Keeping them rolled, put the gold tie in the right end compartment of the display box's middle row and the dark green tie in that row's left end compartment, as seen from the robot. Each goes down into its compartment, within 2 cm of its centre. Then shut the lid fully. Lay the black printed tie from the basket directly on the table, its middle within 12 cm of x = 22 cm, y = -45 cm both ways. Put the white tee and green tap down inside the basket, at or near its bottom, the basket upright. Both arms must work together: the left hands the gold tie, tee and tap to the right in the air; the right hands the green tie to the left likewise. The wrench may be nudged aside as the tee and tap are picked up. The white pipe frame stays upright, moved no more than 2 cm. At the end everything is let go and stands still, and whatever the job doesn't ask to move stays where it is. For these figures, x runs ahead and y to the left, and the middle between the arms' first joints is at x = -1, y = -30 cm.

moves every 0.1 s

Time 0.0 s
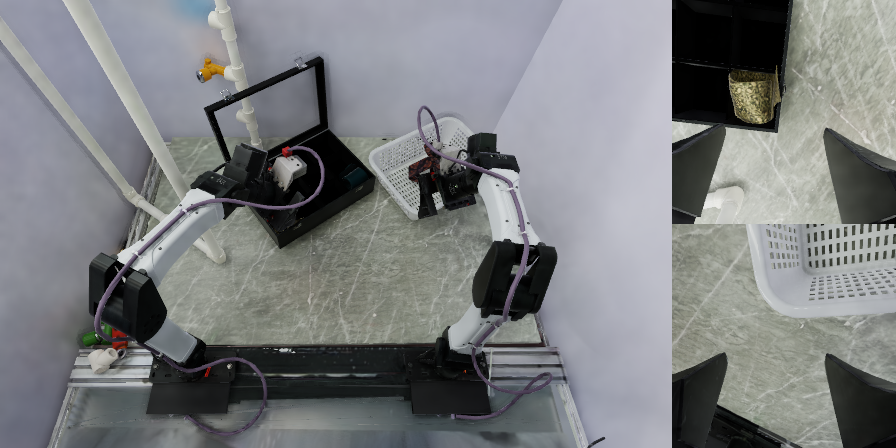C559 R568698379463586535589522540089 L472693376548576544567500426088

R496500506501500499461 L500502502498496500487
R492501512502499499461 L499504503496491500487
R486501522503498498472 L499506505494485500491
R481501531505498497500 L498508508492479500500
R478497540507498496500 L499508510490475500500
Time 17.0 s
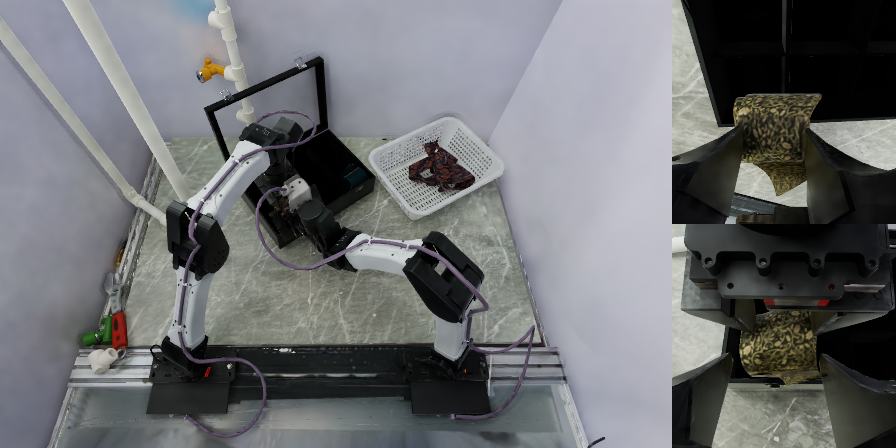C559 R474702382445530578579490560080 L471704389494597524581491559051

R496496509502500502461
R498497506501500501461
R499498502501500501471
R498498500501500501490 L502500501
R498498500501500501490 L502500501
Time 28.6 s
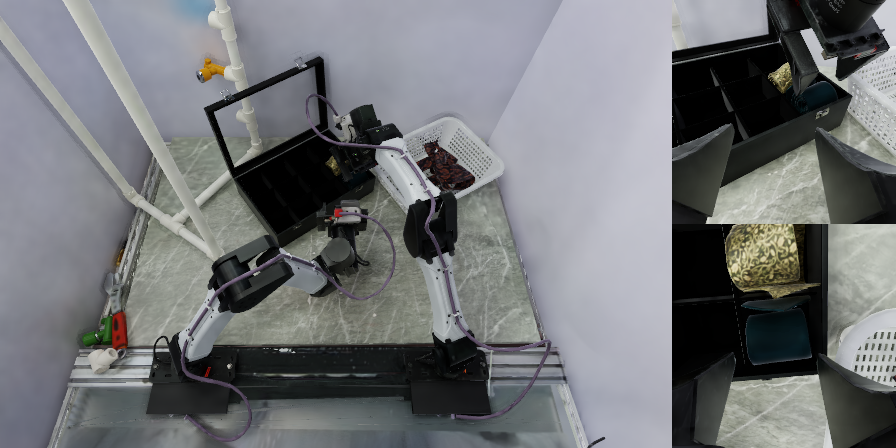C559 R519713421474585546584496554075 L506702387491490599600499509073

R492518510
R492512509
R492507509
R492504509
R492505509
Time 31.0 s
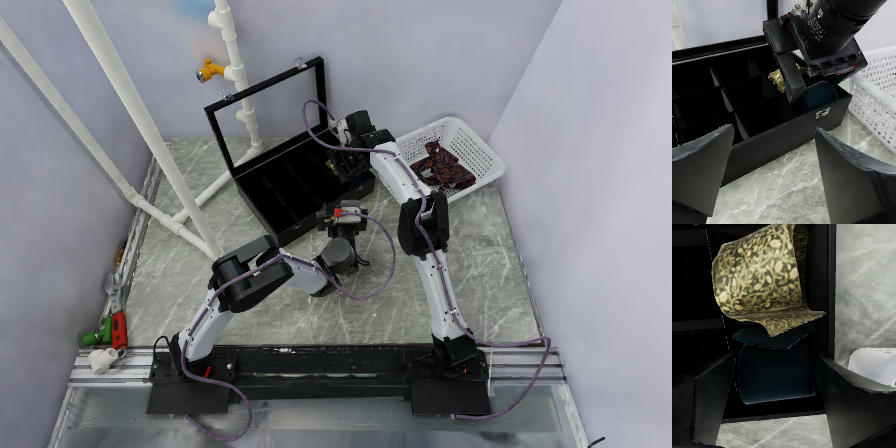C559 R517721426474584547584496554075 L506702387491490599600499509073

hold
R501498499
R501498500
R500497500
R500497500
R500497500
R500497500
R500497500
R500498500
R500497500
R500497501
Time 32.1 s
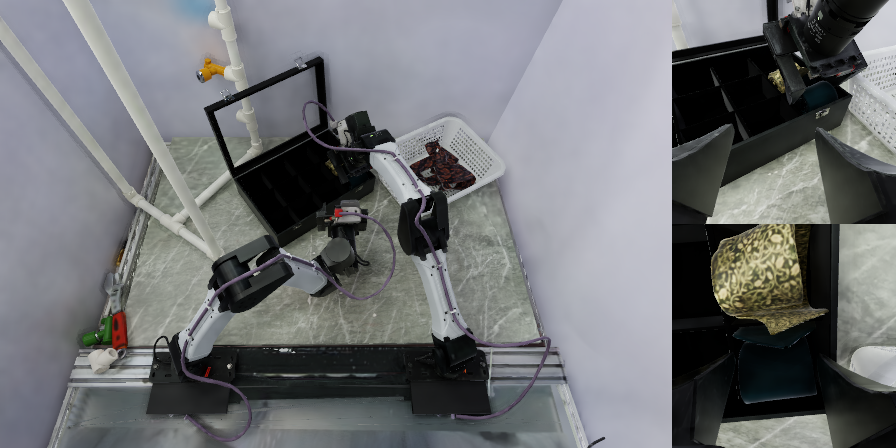C559 R517721426474585546584496554075 L506702387491490599600499509073

R500497501
R500497501
R500497501500500500466
R500498501500500500466
R500499501500500500475
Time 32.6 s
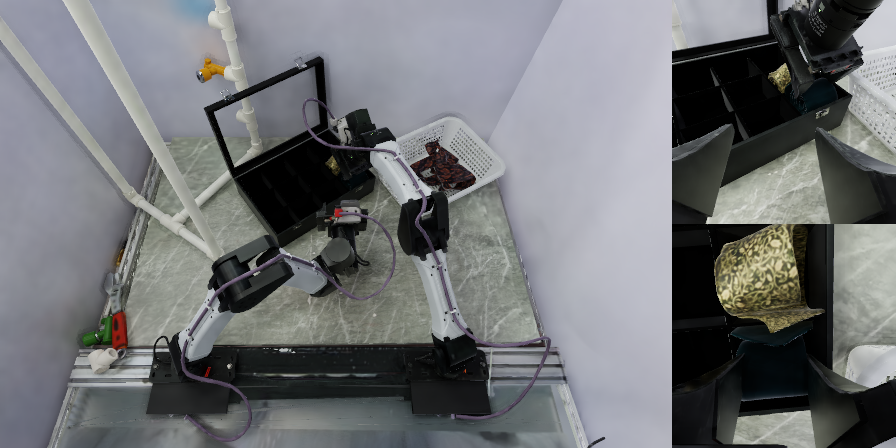C559 R517719426474584547584496554052 L506702387491490599600499509073

R500504500499500500490
R500507499499500500490
R500506499499500500490
R501500499
R501493498501500501490
R502483497503500502490
R502472496504499503490
R502460496507499504490
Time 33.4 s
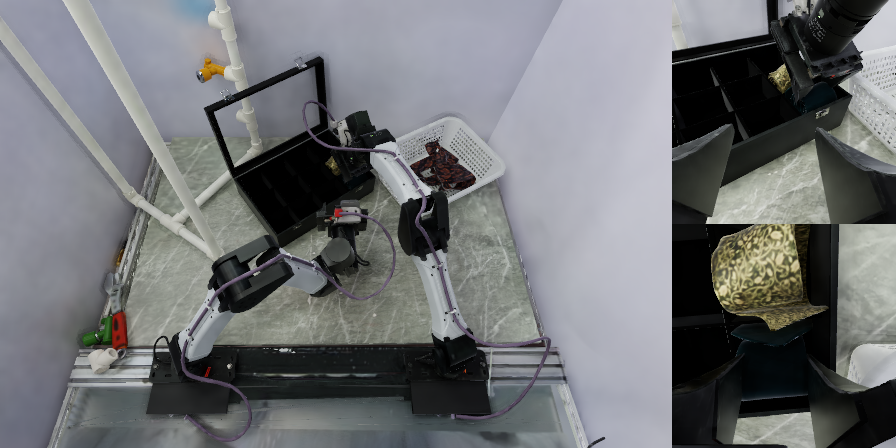C559 R517720425475585546584496554052 L506702387491490599600499509073

R501446496509499506490
R500441496510499506490
R499439498511499507490
R498449498509501506490
R497459496507502506490
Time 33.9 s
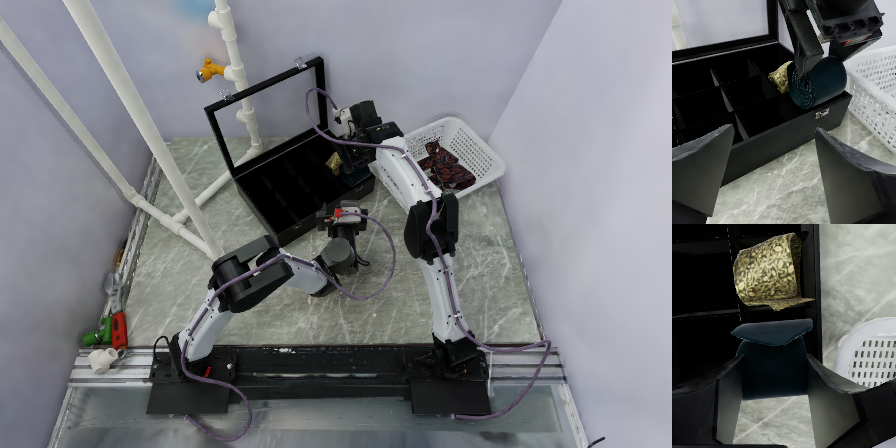C559 R517707424472581552585496553052 L507702387491490599600499509073

R492470490504508505490
R487477485502514504490
R483479481502520504490
R478478479502522504490
R484477484503519503490
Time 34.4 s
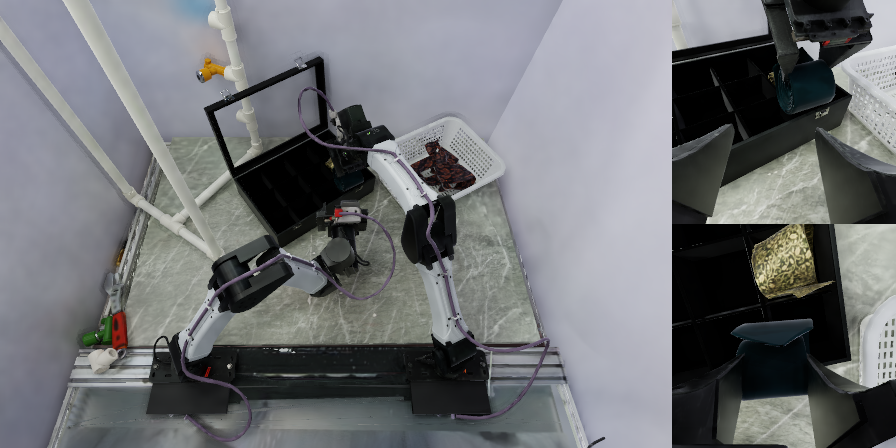C559 R511706418478582553592499540052 L507702387491490599600499509073

R490475488504519503490
R497477490503518502490
R499477490503518502490
R500476491503516502490
R499476491503512501490
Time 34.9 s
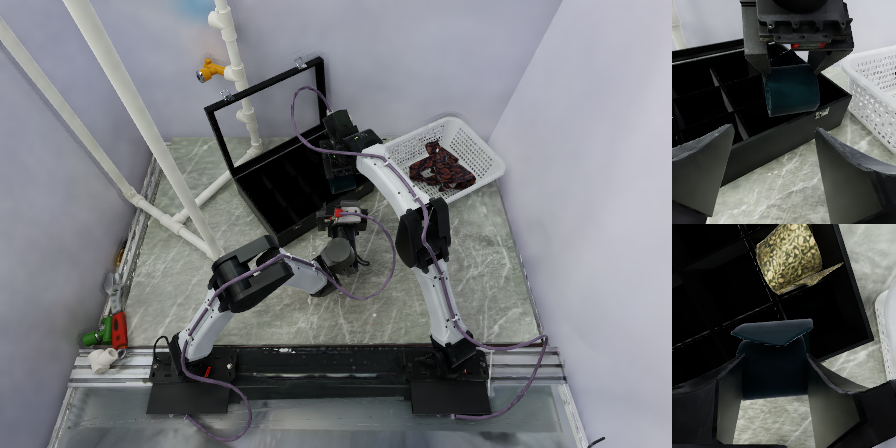C559 R508706415488581557598499522052 L507702387491490599600499509073

R497476489502510501490
R497478488501509501490
R497481489501510501490
R497483491502510501490
R499486494502508500490
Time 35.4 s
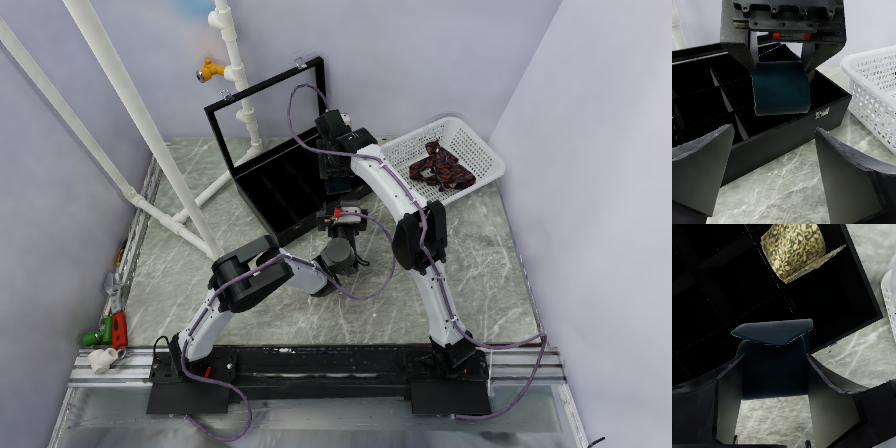C559 R505703412492582557599501513052 L507702387491490599600499509073

R501488497502506500490
R502488499502504500490
R503490501503503500490
R503491501503502499490
R503492501503502499490
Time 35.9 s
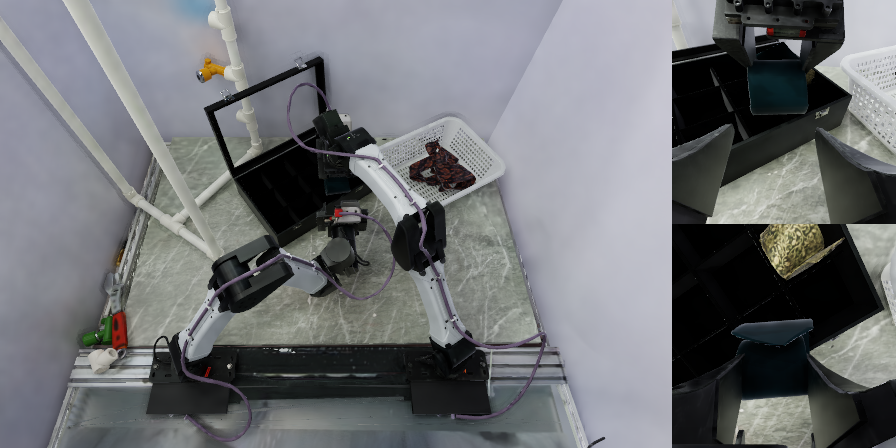C559 R505702411494582557600501509052 L507702387491490599600499509073

R503492501
R501493500
R500493500
R500493499
R499493499
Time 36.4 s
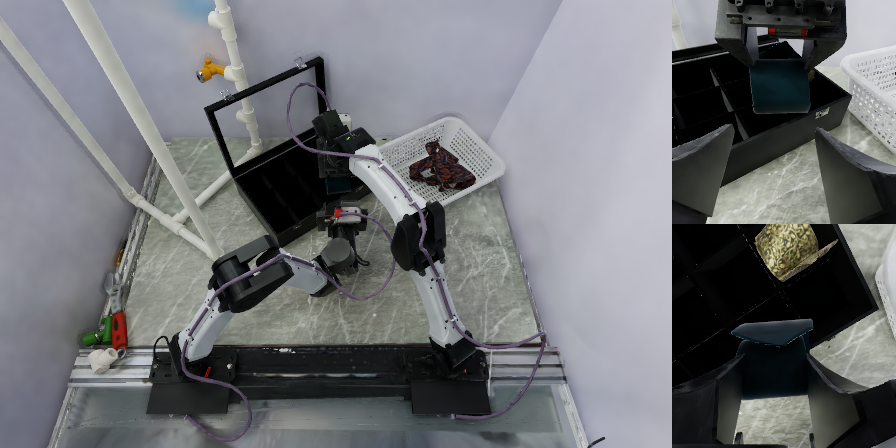C559 R506702411496581558600500508052 L507702387491490599600499509073

R500494499
R500494500
R500497500
hold
R499502501
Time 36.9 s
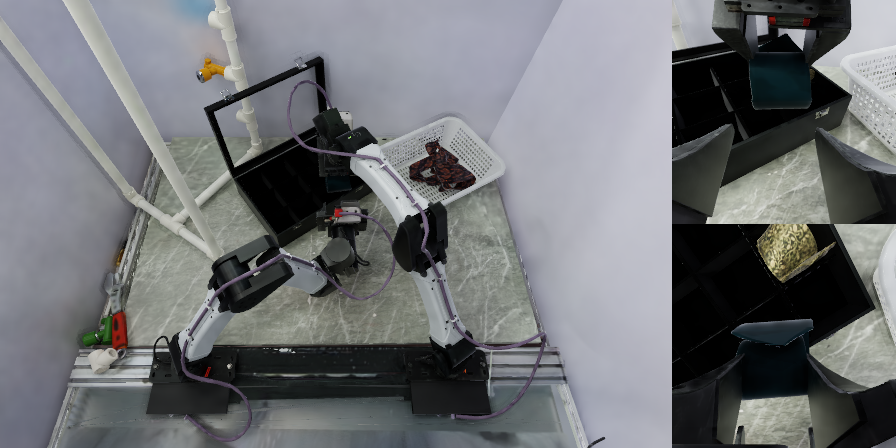C559 R506699411495580559600500508052 L507702387491490599600499509073

R500502501
R500503501
R500503500
R500502500
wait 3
L499498508500500501506
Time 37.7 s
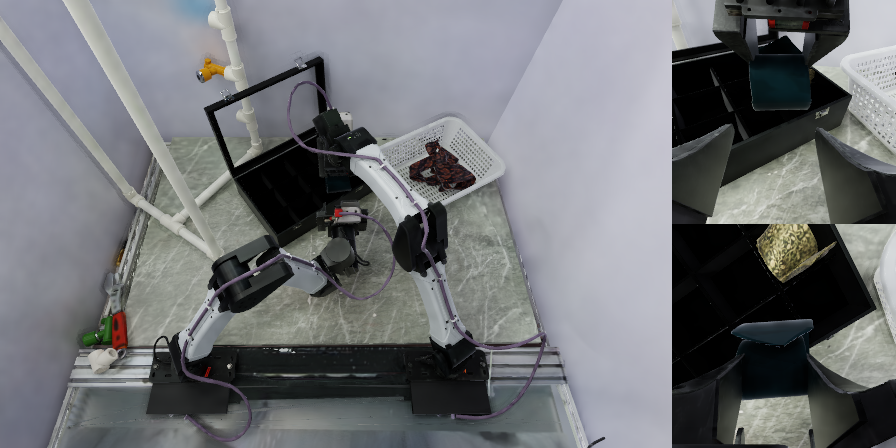C559 R506700411495581559600500508052 L507702387491490599600499509074

L499497515501500501506
L498495526501501501505
L497494535
L498494539
L501496537
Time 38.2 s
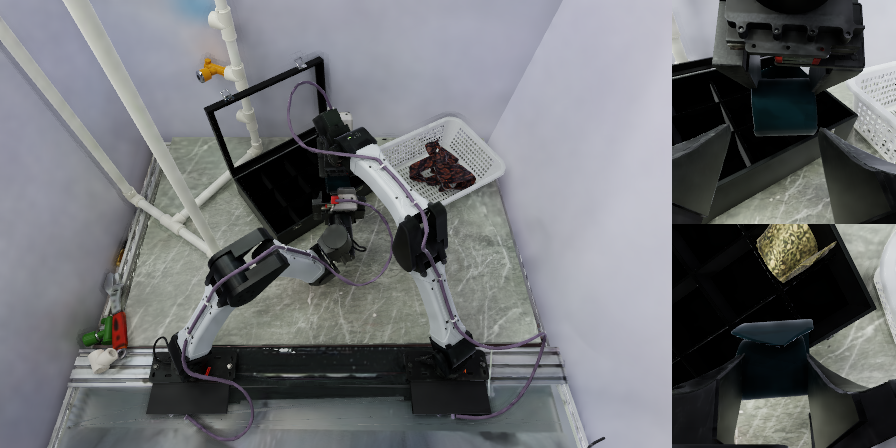C559 R506700411495581559600500508052 L504698396491488599600498509079

L504502529
L505507524498501502500
L505510517498501502500
L504510512
L503509508
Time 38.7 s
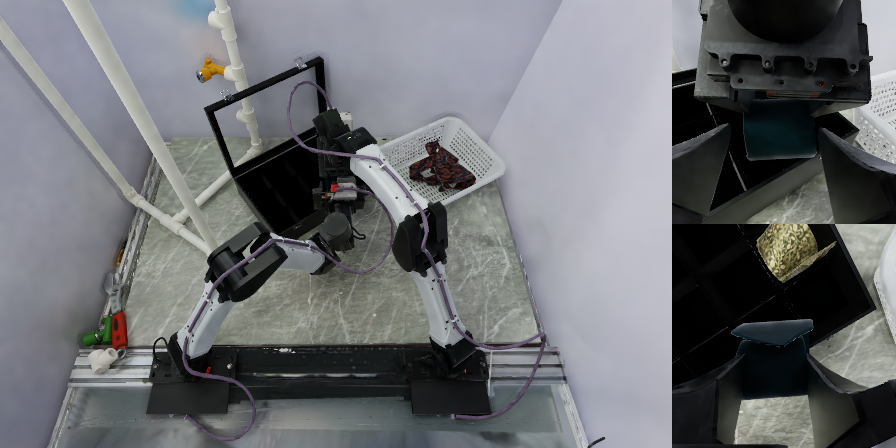C559 R506700411495581559600500508052 L505697402492489599600499507079

L503508507
L502507507
L502507507
L501506506499499501462
L500504504499499501462
